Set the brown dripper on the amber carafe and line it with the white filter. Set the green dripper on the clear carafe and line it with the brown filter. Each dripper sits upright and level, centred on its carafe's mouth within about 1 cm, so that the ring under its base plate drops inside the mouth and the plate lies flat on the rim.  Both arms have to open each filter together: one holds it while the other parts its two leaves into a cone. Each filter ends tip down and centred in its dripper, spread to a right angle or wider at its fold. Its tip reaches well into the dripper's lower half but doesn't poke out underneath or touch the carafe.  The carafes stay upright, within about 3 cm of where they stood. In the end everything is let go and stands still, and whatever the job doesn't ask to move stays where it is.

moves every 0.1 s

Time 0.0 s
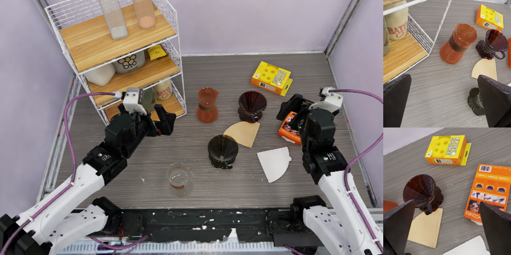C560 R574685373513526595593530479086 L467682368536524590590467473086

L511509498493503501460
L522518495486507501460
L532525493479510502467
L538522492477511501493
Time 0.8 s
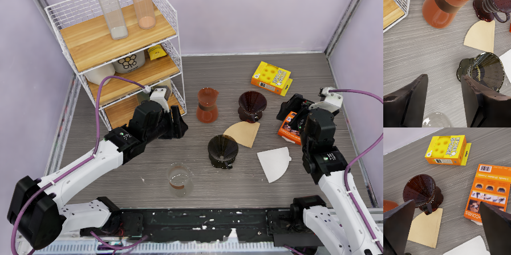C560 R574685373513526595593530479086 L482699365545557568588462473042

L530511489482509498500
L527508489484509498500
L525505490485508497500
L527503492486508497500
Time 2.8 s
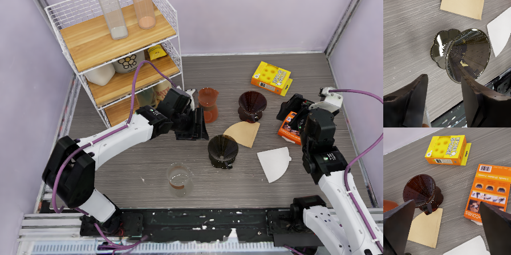C560 R574685373513526595593530479086 L498709360555576534584451475042

L502499499
hold
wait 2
L506510500
L512519500
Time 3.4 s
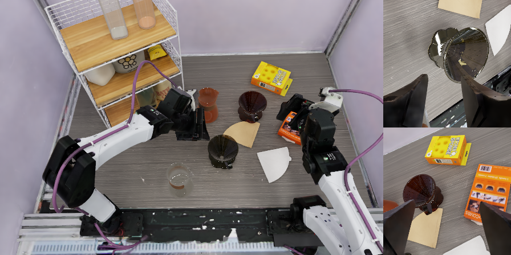C560 R574685373513526595593530479086 L500710359556576533583450475042

L516526500
L515527502
L510525503502498500500
L504519504502497501500
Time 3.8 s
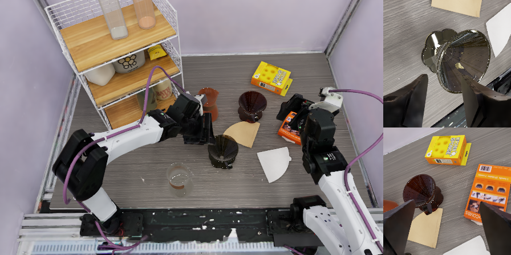C560 R574685373513526595593530479086 L505716358556577531582450474042

L503517504502497501500
L502516503502497501500
L501517503502498501500
L501518502502498501500
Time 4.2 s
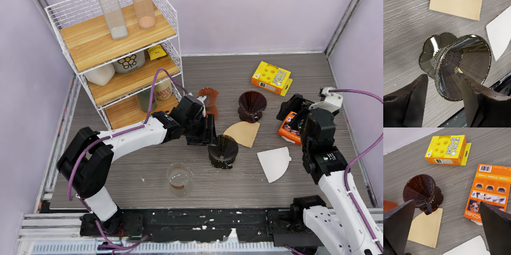C560 R574685373513526595593530479086 L507718359557576531582449474042

L500518501502498501500
L500517501502498501500
L500517501502498502500
L498514502502498502500
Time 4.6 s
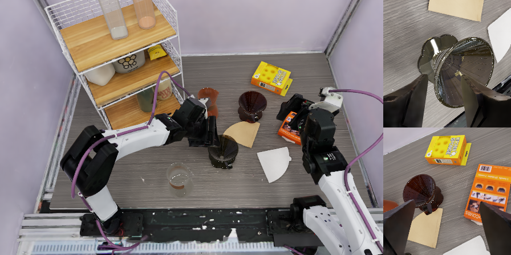C560 R574685373513526595593530479086 L509721359557576532582450474042

L496512502501498502500
L495510501501498501460
L495508502501498501460
L494508501501498501471
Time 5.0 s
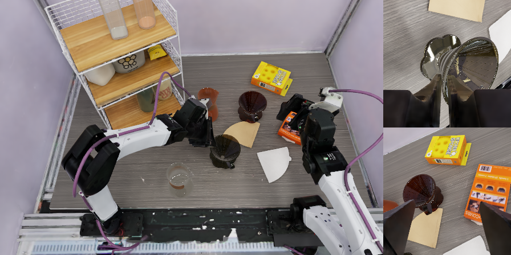C560 R574685373513526595593530479086 L509721359556576532582450474006

L494508501501498501495
L495507501501498501495
L495506501501498502495
L494505499
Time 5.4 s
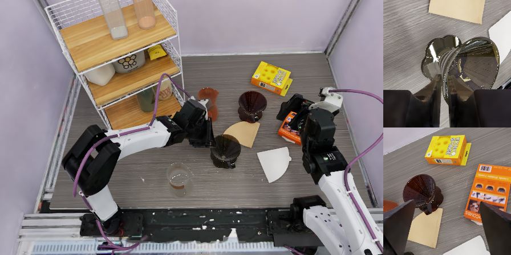C560 R574685373513526595593530479086 L509722359557575533582449474006

L494505499
L494504499
L494504499
L494504499
L494504499
L495504499
L495504499
L495504499
L495504499
L496503499
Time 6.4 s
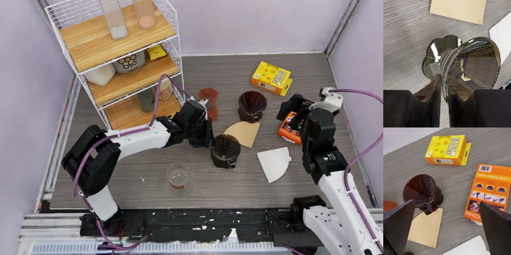C560 R574685373513526595593530479086 L509722359557575534582449474006

L496503499
L497502499
L497502499
L498502498
